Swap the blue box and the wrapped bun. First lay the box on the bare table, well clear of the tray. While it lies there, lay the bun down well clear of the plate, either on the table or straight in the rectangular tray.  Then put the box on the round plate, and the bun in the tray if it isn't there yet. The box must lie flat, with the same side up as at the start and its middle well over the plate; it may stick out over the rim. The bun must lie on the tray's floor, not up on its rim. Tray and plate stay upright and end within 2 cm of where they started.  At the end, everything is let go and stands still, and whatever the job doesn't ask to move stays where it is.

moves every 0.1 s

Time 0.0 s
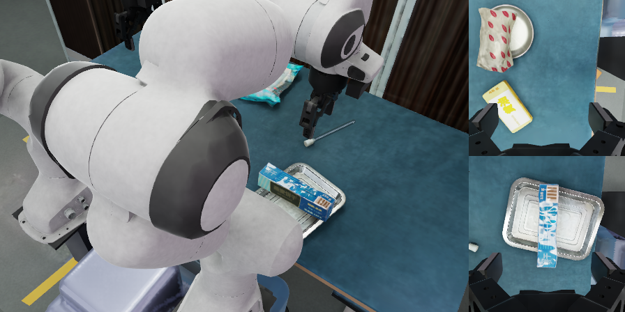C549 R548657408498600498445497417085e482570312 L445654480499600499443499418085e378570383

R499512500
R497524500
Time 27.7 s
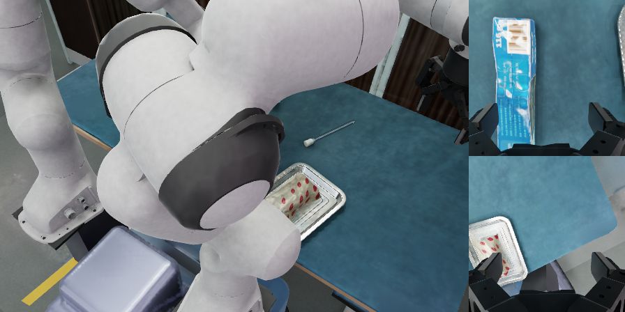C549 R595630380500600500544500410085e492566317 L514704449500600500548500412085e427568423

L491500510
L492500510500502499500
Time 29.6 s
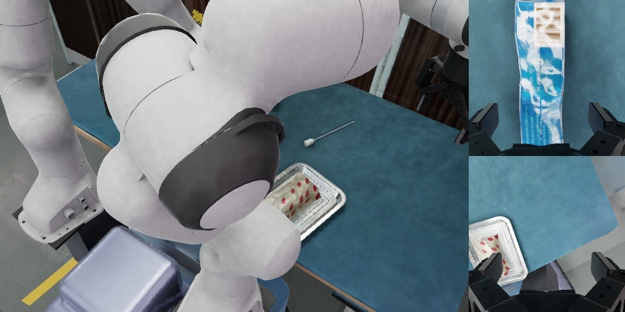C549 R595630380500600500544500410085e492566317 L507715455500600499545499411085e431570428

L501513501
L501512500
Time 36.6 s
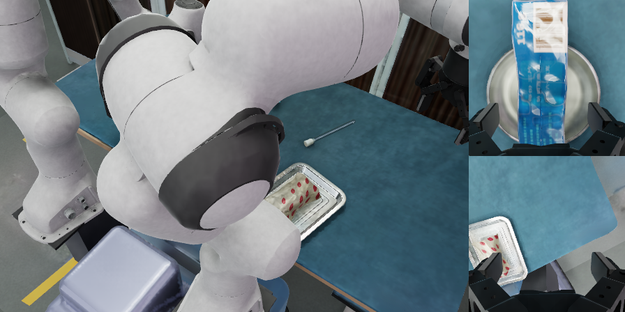C549 R595630380500600500544500410085e492566317 L475713488500600500545500411084e419567431

L498452499
L498450499
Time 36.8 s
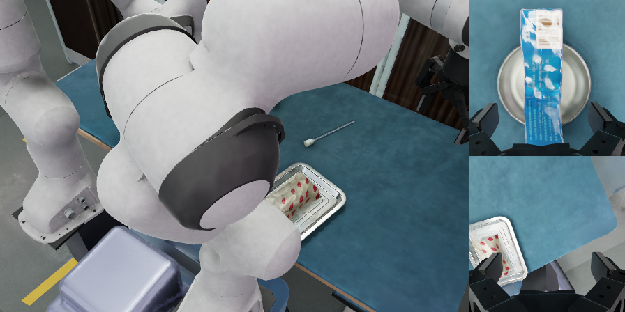C549 R595630380500600500544500410085e492566317 L475702488500600500545500411085e412564425

L499452499
L499462500
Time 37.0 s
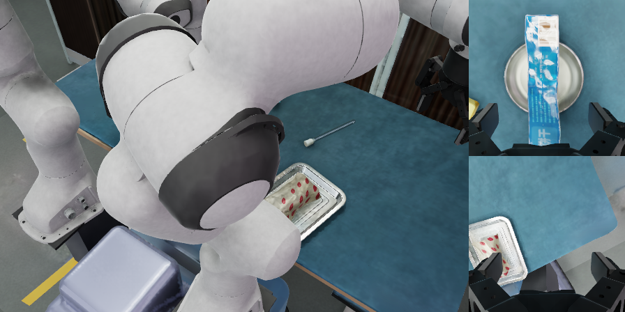C549 R595630380500600500544500410085e492566317 L475692488500600500545500411085e406563420

L499470500
L499487500
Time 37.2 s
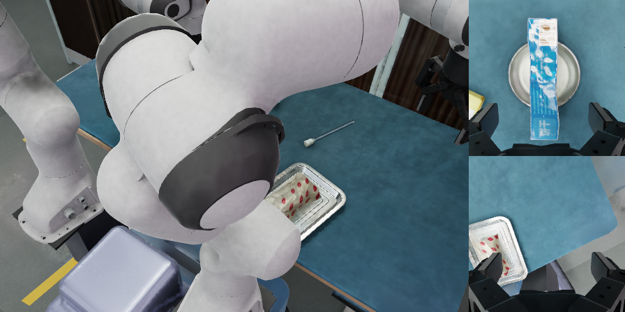C549 R595630380500600500544500410085e492566317 L475687488500600500545500411085e404562417

L499497500
L499502500
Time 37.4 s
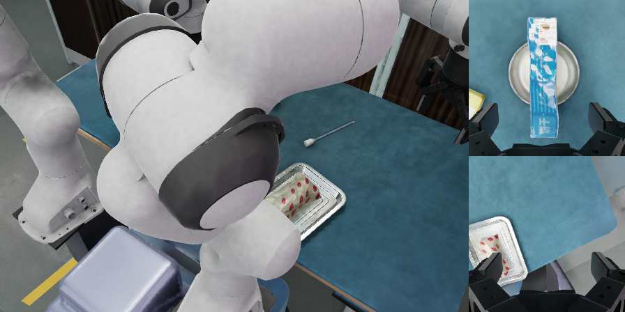C549 R595630380500600500544500410085e492566317 L475687488500600500545500411085e403562416

hold
hold
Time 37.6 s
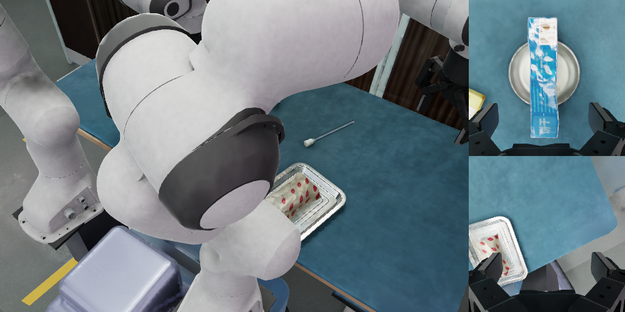C549 R595630380500600500544500410085e492566317 L475687488500600500545500410085e403562417

hold
hold
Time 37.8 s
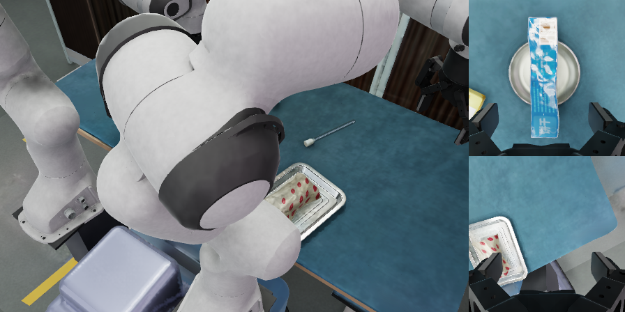C549 R595630380500600500544500410085e492566317 L475687488500600500545500410085e403562417

hold
hold
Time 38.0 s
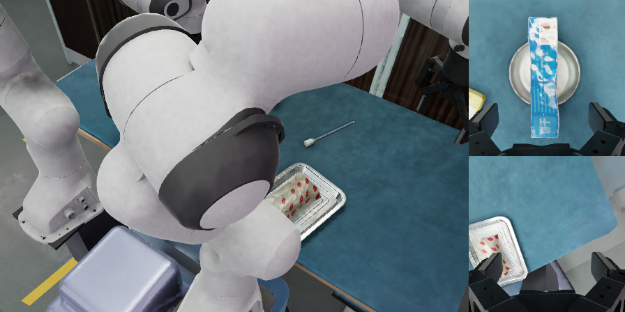C549 R595630380500600500544500410085e492566317 L475687488499600500545500410085e403562417

hold
hold
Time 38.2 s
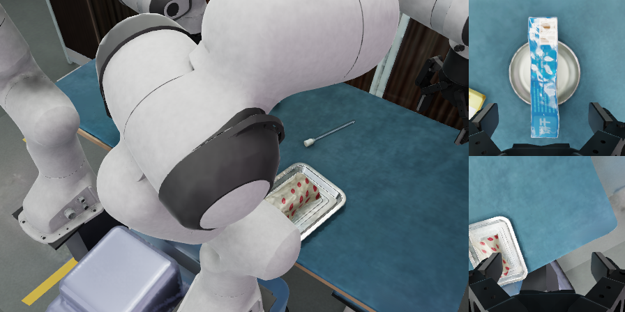C549 R595630380500600500544500410085e492566317 L475687488499600500545500410085e403562417

hold
hold
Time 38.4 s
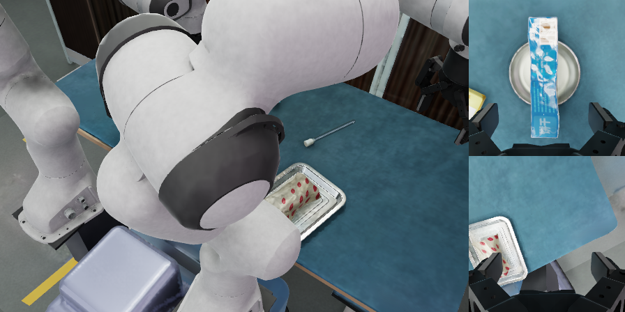C549 R595630380500600500544500410085e492566317 L475687488499600500545500410085e403562417

hold
hold
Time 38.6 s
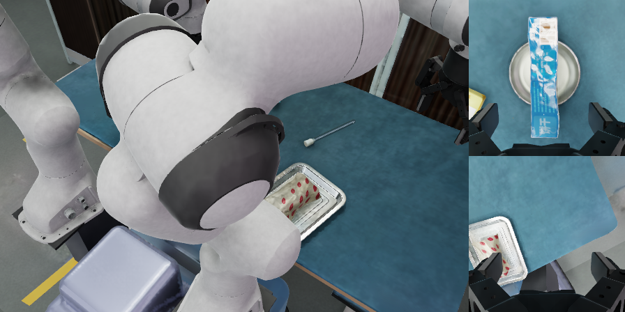C549 R595630380500600500544500410085e492566317 L475687488499600500545500410085e403562417

hold
hold
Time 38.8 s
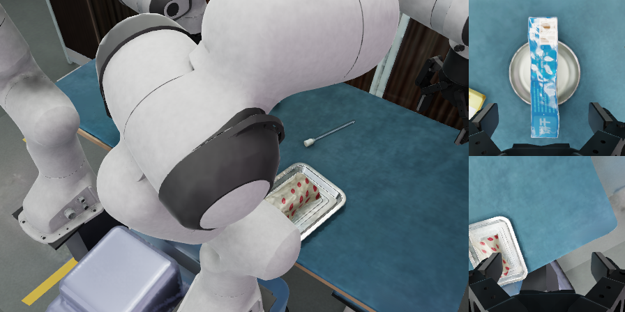C549 R595630380500600500544500410085e492566317 L475687488499600500545500410085e403562417

done
